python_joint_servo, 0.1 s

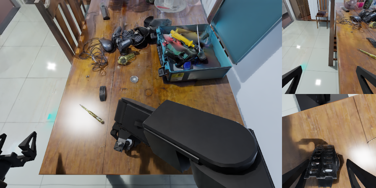R joints -69 18 107 -61 47 53 -59, 543 -127 20, -41 15 -90, 33 94 0, 68. L joints -4 -4 2 105 5 0 -31, 557 230 115, 94 1 -35, 2 -100 1, 99. Torso joints 20. Base. Camera 421 -180 611, 49 -2 -87, -5 -100 0
right.servo_j([-1.199, 0.310, 1.870, -1.064, 0.816, 0.927, -1.023])
right.gripper.move(0.068)
left.servo_j([-0.073, -0.066, 0.032, 1.831, 0.082, 0.006, -0.548])
left.gripper.move(0.099)
torso.move(0.020)
base.move(0.000, 0.000, 0.000)

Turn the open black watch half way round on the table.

right.servo_j([-1.195, 0.310, 1.868, -1.059, 0.817, 0.927, -1.023])
right.gripper.move(0.070)
